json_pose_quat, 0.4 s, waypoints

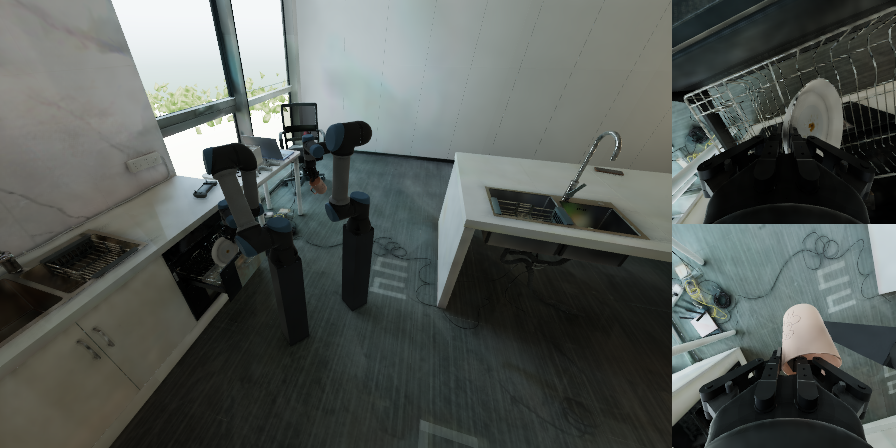R 435 -170 83, 1 -5 -100, -95 -31 0, 9. L 459 412 -210, 9 -2 -100, -34 94 -4, 9. Camera -1040 591 861, 69 -45 -57, -54 -84 0
{"right": {"position": [0.435, -0.170, 0.083], "rotation": [0.016, 0.811, -0.585, 0.020], "gripper": 0.009}, "left": {"position": [0.459, 0.412, -0.210], "rotation": [0.041, -0.171, 0.984, -0.015], "gripper": 0.009}}

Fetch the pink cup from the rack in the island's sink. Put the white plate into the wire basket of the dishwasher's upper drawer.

{"right": {"rotation": [0.016, 0.811, -0.584, 0.020], "gripper": 0.000}, "left": {"position": [0.462, 0.412, -0.214], "rotation": [0.042, -0.171, 0.984, -0.015], "gripper": 0.000}}
